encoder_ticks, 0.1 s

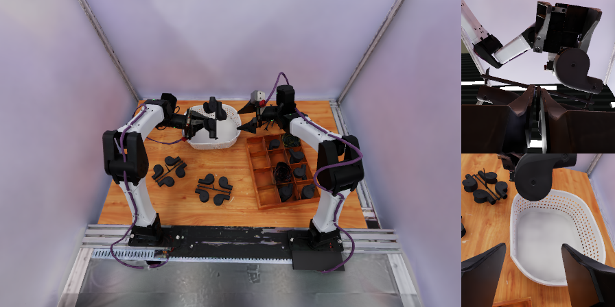R joints 17 112 83 8 -70 -35, 425 -15 217, 3 99 -13, 97 1 23, 67. L joints -4 115 93 -59 79 -90, 379 102 257, -5 -98 -19, 99 -8 13, 4. Camera -110 -2 853, 51 3 -86, 2 -100 -2
2243,3324,2988,2137,1251,1655,67,1998,3361,3110,1373,2944,1019,4

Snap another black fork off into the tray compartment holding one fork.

2264,3314,2979,2231,1257,1725,67,1998,3370,3123,1346,2951,1038,0
